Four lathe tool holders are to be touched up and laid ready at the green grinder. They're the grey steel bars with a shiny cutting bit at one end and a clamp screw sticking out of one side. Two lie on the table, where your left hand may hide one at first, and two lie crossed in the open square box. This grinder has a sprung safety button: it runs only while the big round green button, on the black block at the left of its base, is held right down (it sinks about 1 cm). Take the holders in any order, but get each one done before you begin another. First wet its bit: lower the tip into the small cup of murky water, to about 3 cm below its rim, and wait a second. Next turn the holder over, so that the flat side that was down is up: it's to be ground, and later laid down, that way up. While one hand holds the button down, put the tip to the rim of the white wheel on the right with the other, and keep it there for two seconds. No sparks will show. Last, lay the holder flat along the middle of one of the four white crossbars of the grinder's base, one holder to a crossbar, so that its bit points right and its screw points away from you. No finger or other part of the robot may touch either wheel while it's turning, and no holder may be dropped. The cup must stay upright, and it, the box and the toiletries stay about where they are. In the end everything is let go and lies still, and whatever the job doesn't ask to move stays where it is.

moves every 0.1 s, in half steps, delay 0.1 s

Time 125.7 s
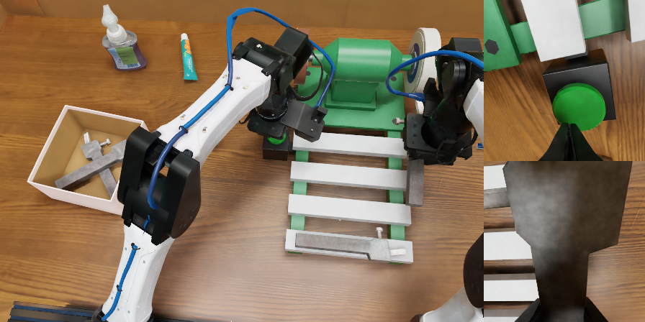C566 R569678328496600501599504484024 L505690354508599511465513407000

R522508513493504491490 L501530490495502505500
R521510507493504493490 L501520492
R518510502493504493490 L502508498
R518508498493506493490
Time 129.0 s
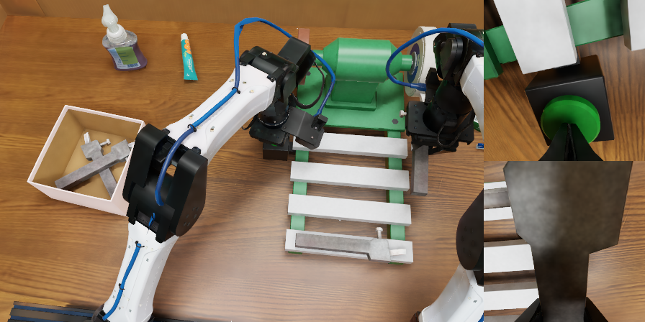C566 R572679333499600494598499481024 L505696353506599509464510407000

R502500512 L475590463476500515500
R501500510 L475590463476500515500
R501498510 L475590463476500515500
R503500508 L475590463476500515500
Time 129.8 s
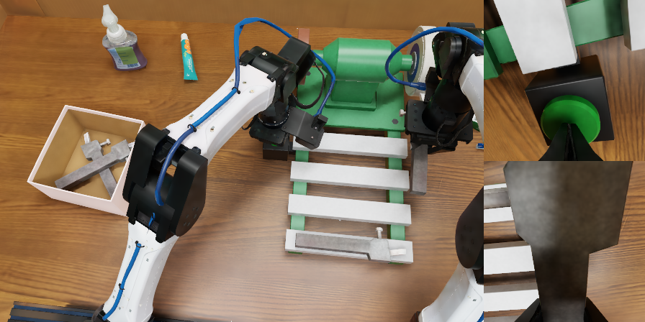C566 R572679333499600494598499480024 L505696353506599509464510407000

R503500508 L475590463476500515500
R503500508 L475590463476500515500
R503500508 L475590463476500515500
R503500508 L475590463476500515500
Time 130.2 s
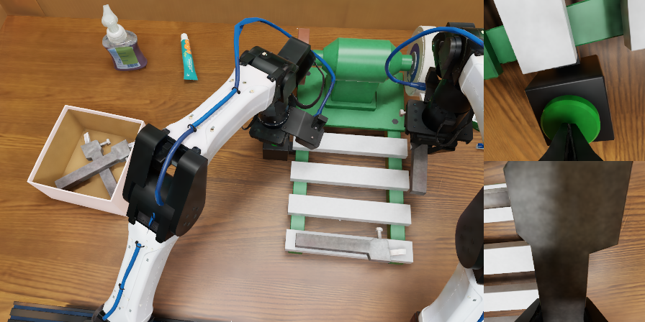C566 R572679333500600494598499480024 L505696353506599509464510407000

R503500508 L475590463476500515500
R503500508 L475590463476500515500
R503500508 L475590463476500515500
R503500508 L475590463476500515500
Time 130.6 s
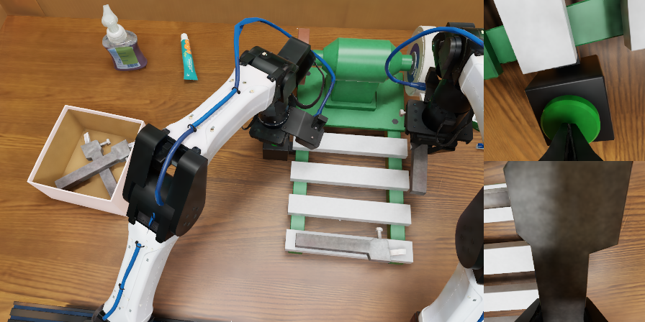C566 R572679333500600494598499480024 L505696353506599509464510407000

R500500486504506498490 L475590463476500515500
R497500464504512498490 L475590463476500515500
R490500437502526500490 L483564474483500510500
R483496413498538502490 L490538485489500505500
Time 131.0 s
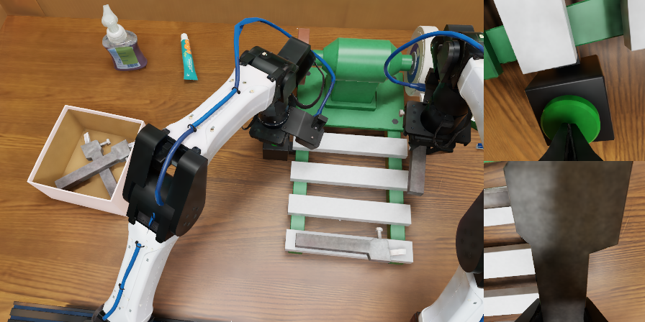C566 R571680333500600496597499477024 L505696353506599509464510407000

R469490413494544503490 L495510493494500503500
R458490423493546507490 L500486498498500500500
R462494440493536507490 L500482500
R457500447493534509490 L495456493
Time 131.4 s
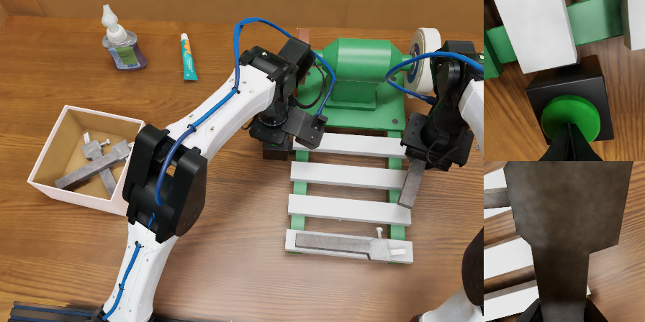C566 R569680326501600497589498454024 L505695353506599509464510407000

R456500451493534509490 L488436481
R454498451493532511490 L485424476
R452498452493532511490 L471406481505496493500
R452498452493534511490 L459386491508492487500
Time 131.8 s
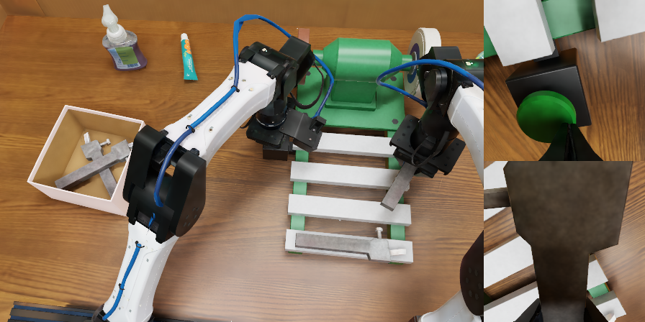C566 R565680324500600497581498441024 L503693349502600503464503407000

R452500452491534511490 L447372495510488485500
R454500451491534511490 L430396507506482485540
R454500451491534511490 L416426521502478486540
R456500451493534511490 L408448526498478486538
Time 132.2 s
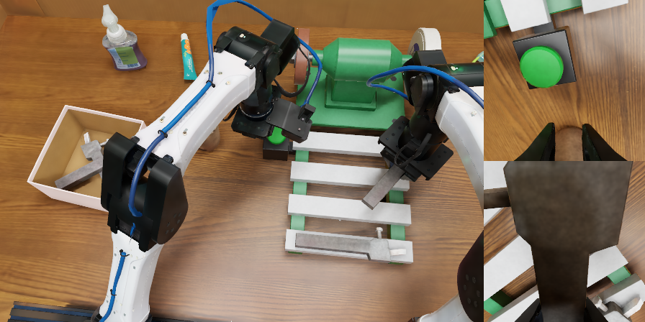C566 R559681323498600497568499426024 L494681350506600505471506405039

R464498452493526511490 L432456517498484488516
R466498452491524511490 L435456512500486486507
R464500452491526509490 L429456509502484484500
R458500451491528509490 L419454510502482484500
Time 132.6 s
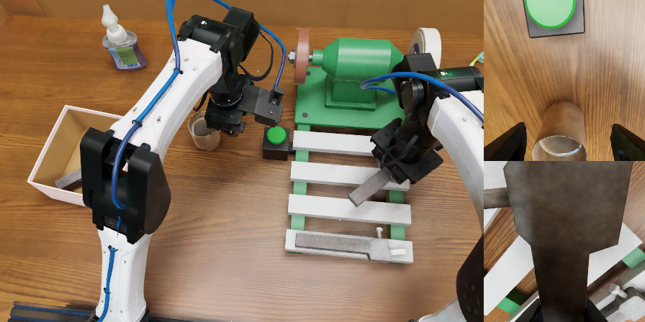C566 R555681323496600498556500417024 L483682353508600500482502402054

R465500450491522509490 L433450512506486485500
R468500452491524509490 L435450510506486485500
R466500452491526509490 L430454505506484483500
R461502450491530509490 L420454504506480481500
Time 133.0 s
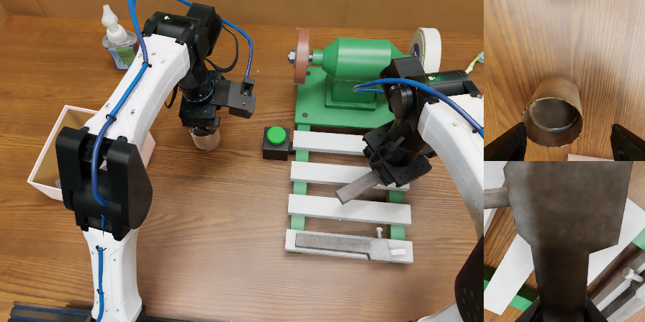C566 R551682322495600499544501410024 L471682355512599499492500400054

R467500450491522509490 L432454505508484485500
R469500449491524509490 L436452502508484485500
R467502450491526509490 L431454499508484483500
R463504448489528509490 L421456496508480483500
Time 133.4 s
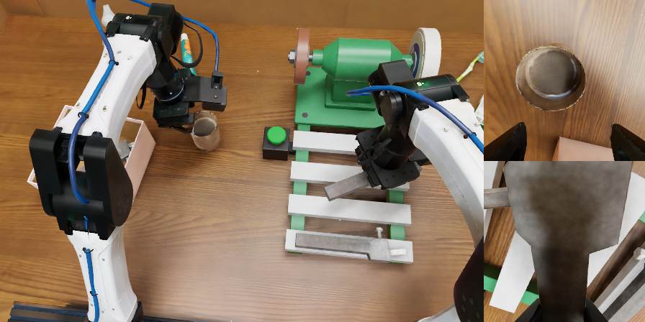C566 R547682321494600500531502405024 L460682355517599499503498400054

R471502449489522509490 L433454498510484485500
R474506451489524509490 L437454494512484486500
R474510451491526509490 L434454490512484484500
R467512448489528509490 L422454488510480483500
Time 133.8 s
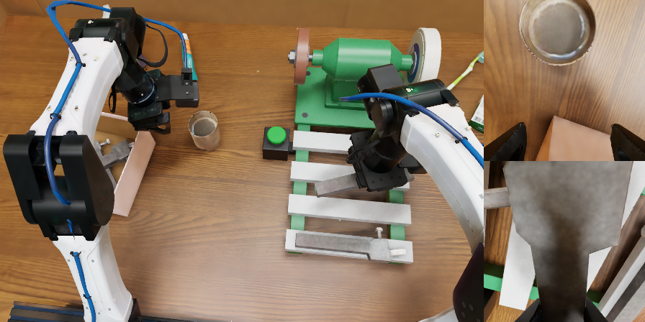C566 R543683321492600501517503402024 L448682355522598500514497401054

R475508447489522507490 L435454492512484486500
R477518448489522507490 L438456488512484486500
R480530452489526507490 L435456482514482484500
R479540448489528507490 L425454477514478484500
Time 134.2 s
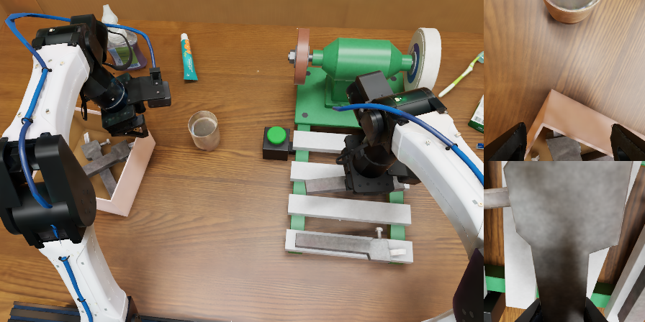C566 R539685320490599503506503400024 L438682353526596502524496403054

R485532447487522508490 L437454484515482488500
R491540447487518506490 L445456477515484488500
R496548452489514505490 L444458471514482486500
R498554452487512506490 L441460467514480486500
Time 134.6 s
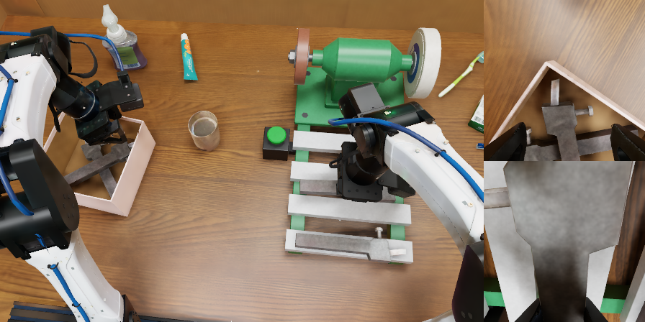C566 R538691320489599505492504400024 L427682350531595507536495407054

R499550448484508504490 L442458473517482490500
R497534448484504504490 L461468481517488492500
R497526448484500504490 L472476487515492492500
R498520450484498504490 L478480489513494494500
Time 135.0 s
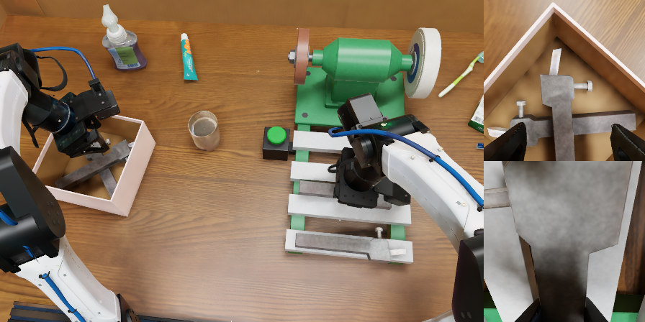C566 R538696320488599506486504401024 L418683346535593512545495411054

R498518452484496504490 L479478493513494494500
R498516452484496504490 L483476492514494496500
R498516452484494504490 L483474494514496496500
R499512460488494503490 L485474494512496497500
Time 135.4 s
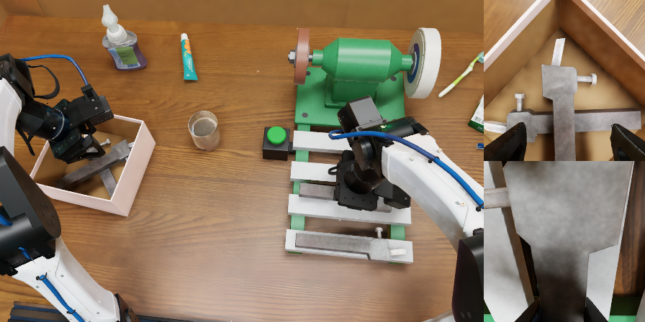C566 R538698317488599503485501401024 L415686344536592514548494413054

R497504474494496503490 L483472496514496498500
R498496484 L483476496512496498500
R497492492 L487472494512496498500
R498492498 L492468497512498498500
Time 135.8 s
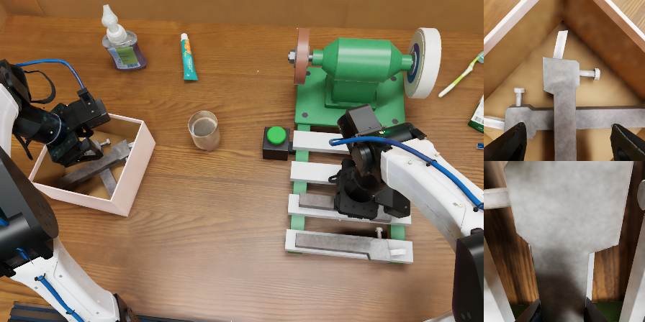C566 R537699314487599500486498401024 L413687344536592515550495413054

L496466497512498498500
L496464499512500498500
L496464499512500498500
L494462499512498498500
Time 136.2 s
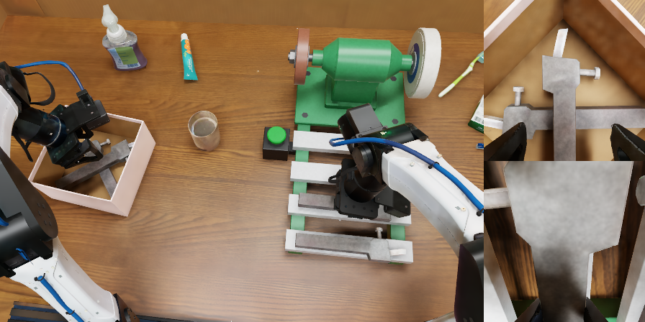C566 R537698314487599501487499401024 L413687344537591516550495413054

L496466499510498499500
L500476498506500499500
L502492498
hold
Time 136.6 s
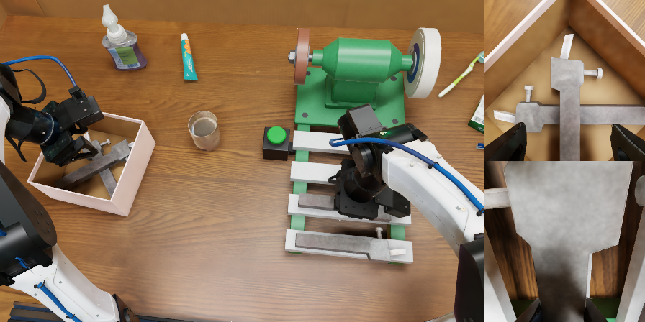C566 R537698314487599500487499401024 L412683344537591521550500414054

hold
hold
R502506500 L501524494
R502512498498498500490 L502546488498498500500
R500516498 L504572485
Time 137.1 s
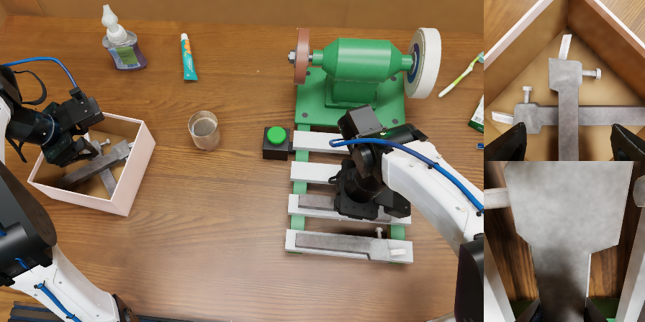C566 R537699313487599500487498401024 L413686343537590521550499414054

R500516500 L503576490
R500516502498498500490 L501560494
R499512506 L501556494
R499510506 L499558496494498501500
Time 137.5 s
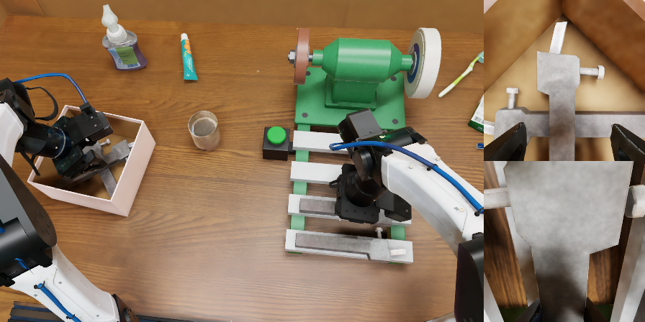C566 R538700312487599498488497401024 L413694343537590522550501414054

R499510506 L501562494492498499500
R499510506 L501556490490498497500
R501510504 L501550492490500499500
R500510502 L499546494492500499500
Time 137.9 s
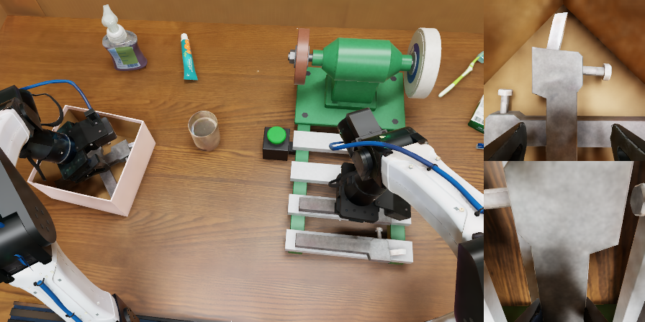C566 R537700313487599499488498401024 L413699343537590522550501414054

R500506502 L499546494494500499500
L501548492492498499500
L501542492492498499500
L498534498492498499500
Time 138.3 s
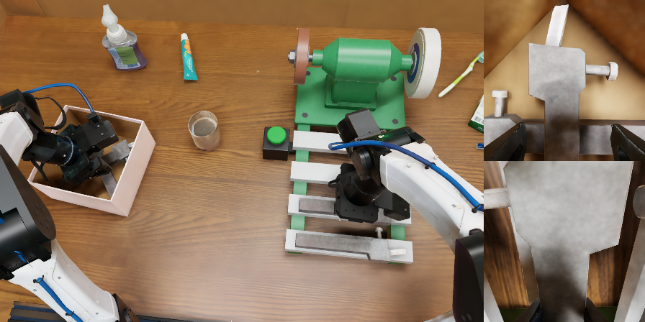C566 R537701313487599499489497401024 L413702343537590522550501414054

L497530504492500499500
L497528506494500501500
R498502500498500500531 L495520509
R498502500498500500531 L495514509
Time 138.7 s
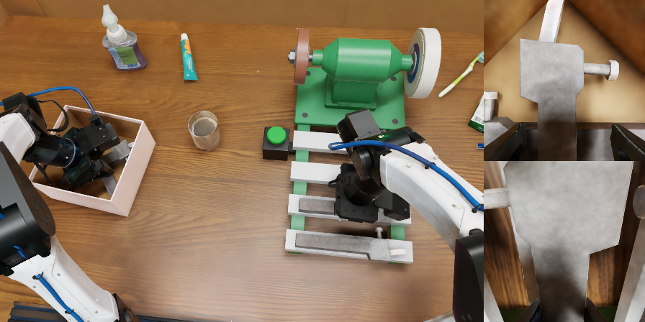C566 R537701313487599498489497401028 L413704342538590521550499414054

R500500502500502500523 L493514509
R501494504 L493514509
R501494504 L493514509
R501494504 L495512509
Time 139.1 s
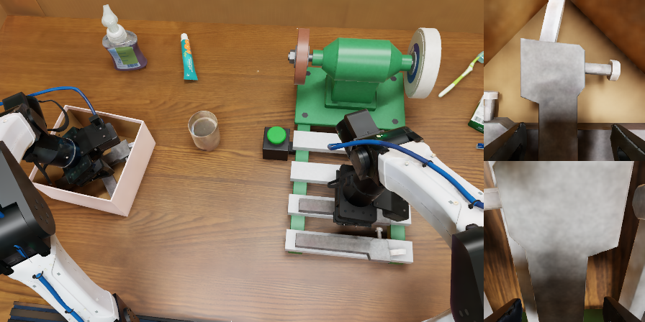C566 R537702312487599497489495401054 L413705343538590520550498414054

R502494504 L497508504
R501494504 L496504502
R501494504
R501494504
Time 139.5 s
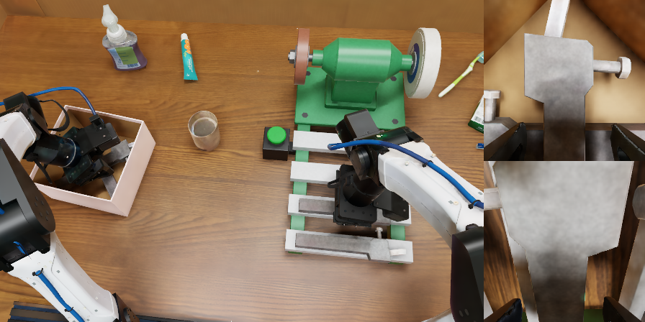C566 R537702312487599497489495401054 L412706343537591520551499414054

R501494504
R500496502
R500496502
hold
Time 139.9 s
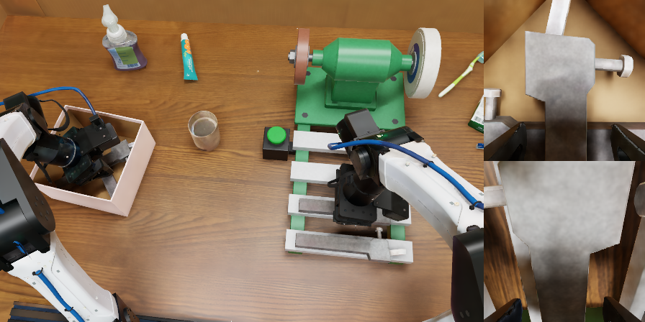C566 R537701313486599498488496401054 L412706343537591520551499414054

hold
hold
L500500500500500498460
L500500500500500498460
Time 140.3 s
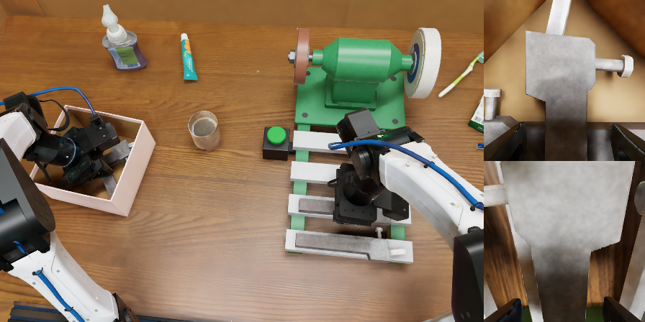C566 R537701313486599498488496401054 L412706343537591520551498414033

L502500500500500498467
L506500497498500498476
L506500497498500498476
L504500498498500498476
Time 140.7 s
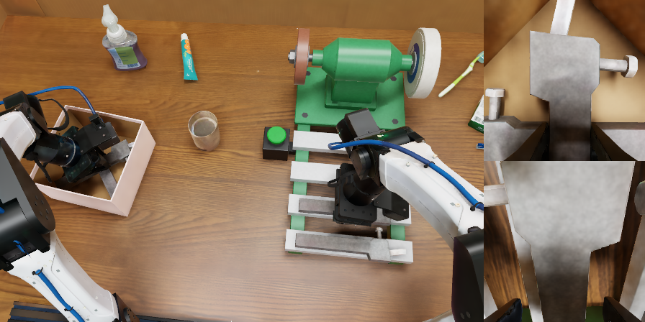C566 R537701313486599498488496401054 L412706344536591520551499414024

R499490504502498500500 L496476513506500501490
R497478510504498501500 L489454528513500504490
R497462510506496503500 L489420528513500506490
R499452504507494507500 L493390523513500504490
R499444494507490509500 L495366521515500504490
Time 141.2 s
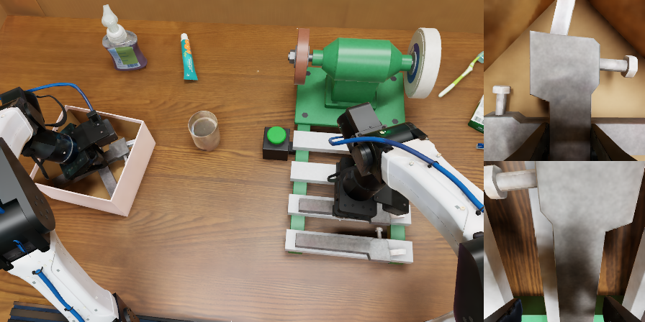C566 R536697315485599502488500401054 L411703344536591518551497414024

R499440492510488513500 L497352521519500506490
R498450496510486513520 L497346523523498507490
R494462499508486513520 L499350522523498507490
R492472497506486513509 L502356516521498505490
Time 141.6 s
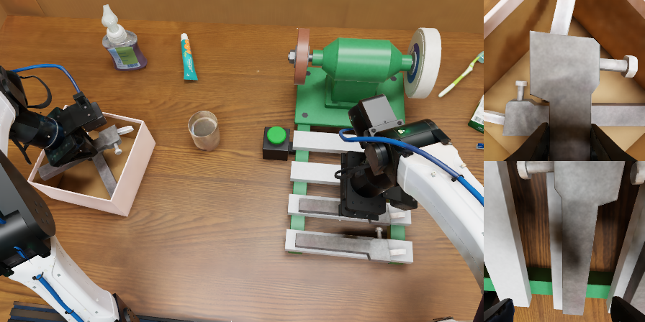C566 R536687315480598508492507401069 L411687344537592517552495414024

R493486495503490510500 L504390516519498506490
R492482499505488511500 L516404516514486498490
R488478502508486513500 L530410514505474491490
R486476502510484517500 L540416517500464486490
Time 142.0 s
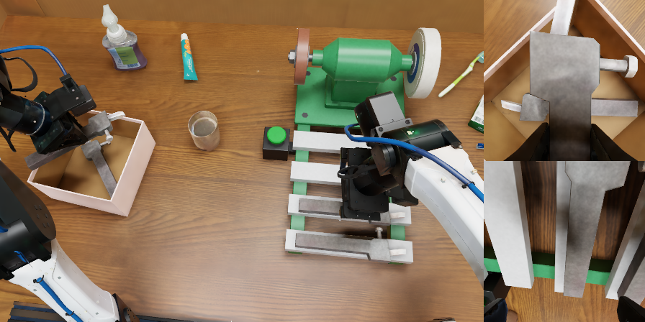C566 R535684315474596511497510401074 L411676345536592517557493418024

R482474504512484519500 L543424525498458484490
R479474509514482518500 L543436525496454480490
R477478509514482518500 L543442525493454477490
R477482509514482518500 L546450526491452475490
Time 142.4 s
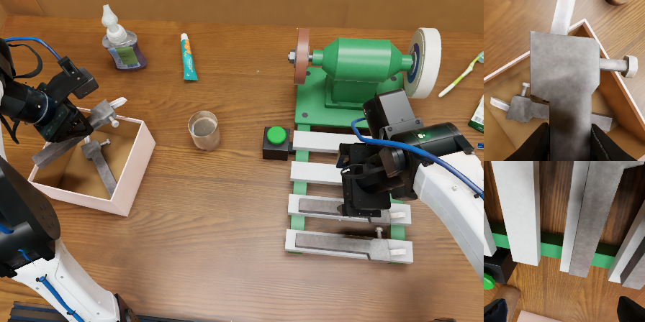C566 R532679317466592517502519402074 L416670347538591518572483433024

R479484507514482518500 L546456528489452475490
R478488505512482519500 L550460528489452473490
R478492501510482519500 L550460526487452473490
R480496499508482519500 L550456526489452473490
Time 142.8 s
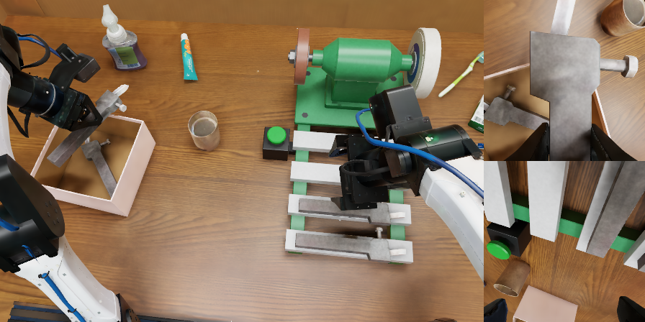C566 R528674320456587524507530405074 L422668350541589518584471454024

R479500497508482517500 L550454526489452473490
R479502495508482517500 L552454526487452473490
R479504493508482517500 L552454526487452473490
R481502494510482519500 L553454524484452472490
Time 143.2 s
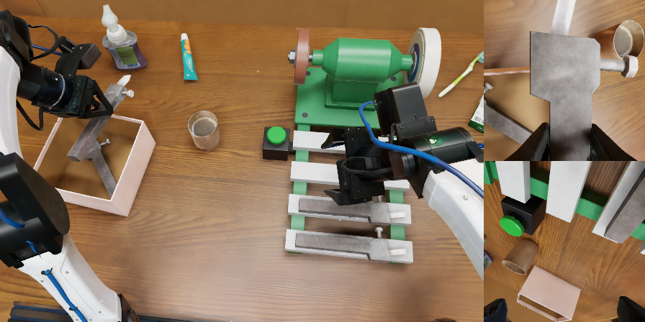C566 R525671323447580528510538408074 L428665353544588519589460478024

R481502494510482519500 L553454522484452472490
R481502492508482517500 L555454521484452472490
R481502492508480517500 L555454519482454472490
R481502494510480519500 L555452519482454470490
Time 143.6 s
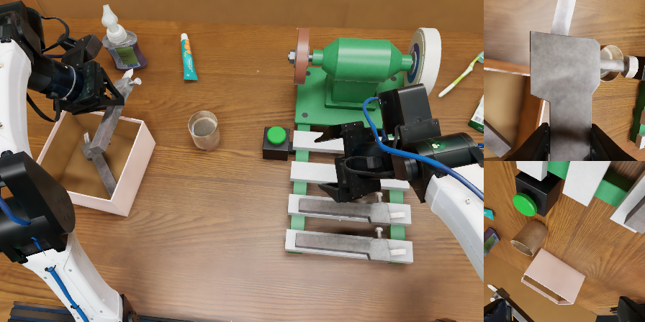C566 R522668324439573530513547413074 L434663355547586520587451505024

R481504494510482519500 L555452517482454470490
R481504490508482519500 L554452515482454470490
R481502490508482517500 L556450515480456470490
R481502492510480517500 L556450515480456470490
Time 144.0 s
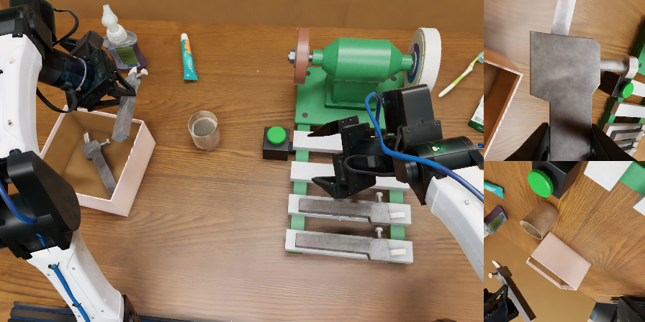C566 R519666326432565532514555417074 L439661357550584520579446528024

R481502492510480519500 L556452513480456470490
R483506492508482519500 L558452511478458471490
R483508492508482517500 L558450513478458471490
R483508492508482517500 L558448513478458469490
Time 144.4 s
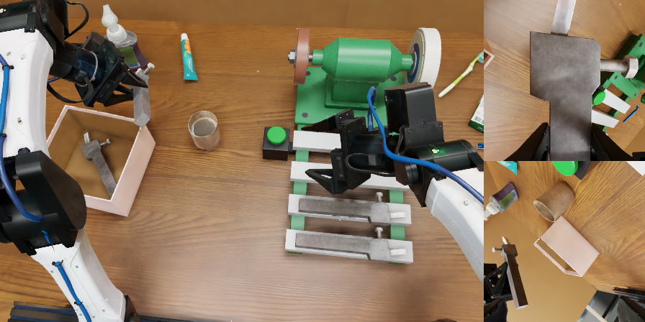C566 R516662328424556533514564425074 L446658359553582520565445552024

R483510492506480517500 L557448507476458469490
R483514492506480517500 L557450505474458469490
R483518494504480518500 L559448505474460469490
R483520494504482518500 L559448505474460469490
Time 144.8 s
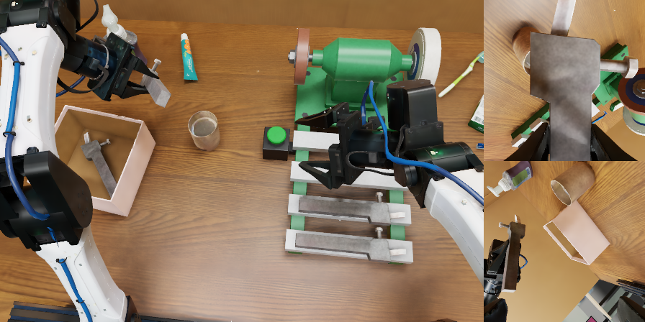C566 R513658329417546533514573433074 L452656361556580520546449573024

R485520494504482518500 L559450503474462469490
R485520494502482516500 L561450500472462469490
R485522494500482516500 L560450498472462469490
R485522494502482518500 L560450496470462470490
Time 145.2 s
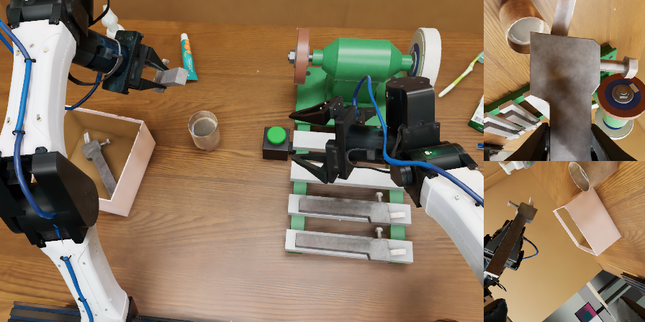C566 R510655331411534530512581443074 L460653361560578518523461589024

R487522492502482518500 L560450494470462470490
R487524490498482516500 L560450496472464469490
R487524492496482517500 L560452496472464469490
R485522494498482516500 L560462496470464470490
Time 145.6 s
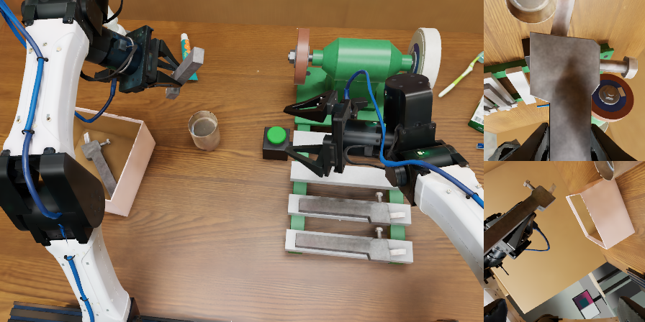C566 R507652333406523527508588453074 L466652362563576517502477597024

R485524492496480517500 L558474495468464470490
R488530487492484513500 L545490490475476475490
R492534485487486510500 L532498484483486480490
R494536485487488506500 L522492485496494482490
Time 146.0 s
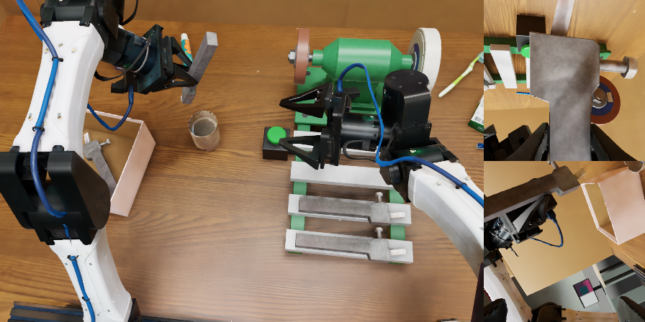C566 R505650334404514522504591459074 L471655363565574516485492599024

R494536487486490504500 L520486485502498486490
R495536489488490503500 L520472483506502487490
R495534491490492503500 L520464483508502487490
R495536491490492503500 L518460486510504487490
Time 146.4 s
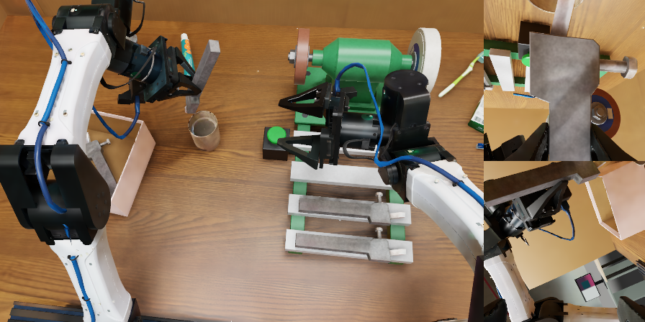C566 R505649334403512520503591460074 L471661363566574514483496598024

R495536491488492503500 L520460483510504487490
R497540488488492502500 L520458485512504486490
R498540488486494500500 L518454486512504486490
R498540488488494500500 L518446484512504486490
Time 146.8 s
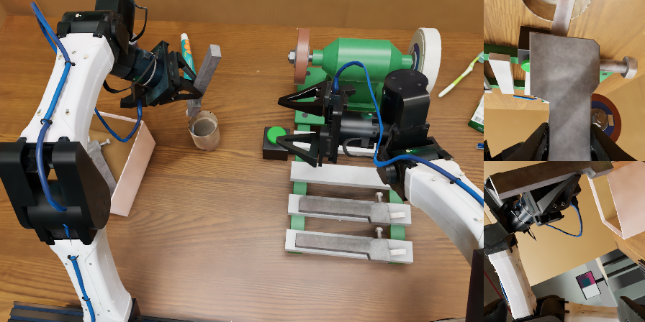C566 R505649334402510520502592461074 L471664363566574514483497598024

R499540490488494500500 L518440486515504488490
R499532492490496499500 L518438486515504488490
R499516494 L518438486515504488490
R499504496 L518438486515504488490
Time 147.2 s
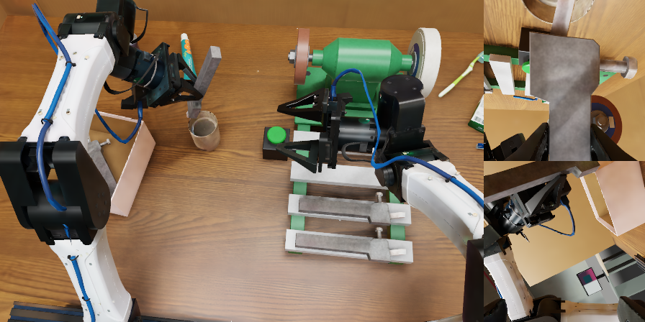C566 R505653333402511517503590456074 L471665363566574514483497598024

L519442488513504488490
L515456490509504491490
L509478495505502493490
L504496499
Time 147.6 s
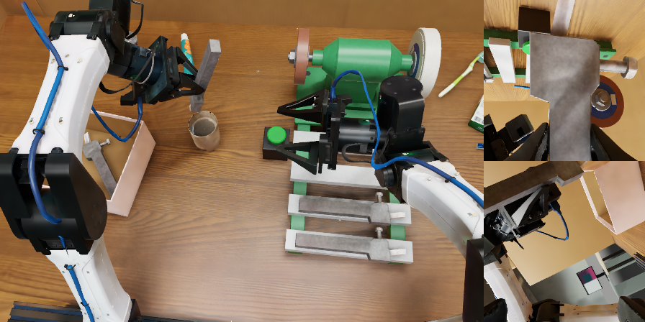C566 R505653333402511517503590456074 L473657361570569517484492598024

hold
L498504498
hold
hold
hold
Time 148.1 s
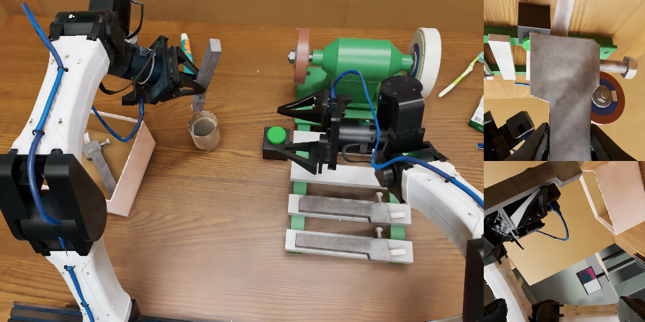C566 R505653333402511517503590456074 L473657361570569517484492598024

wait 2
L500520502
L502542502
L504562499
L506568497
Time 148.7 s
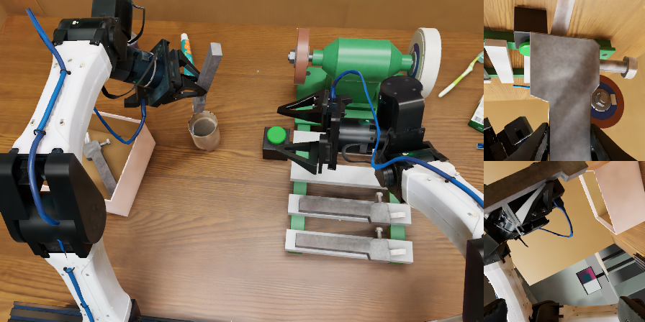C566 R505653333402511517503590456074 L474661362571568518484491598024

L503548496
L504540498
L502536500
L500538500
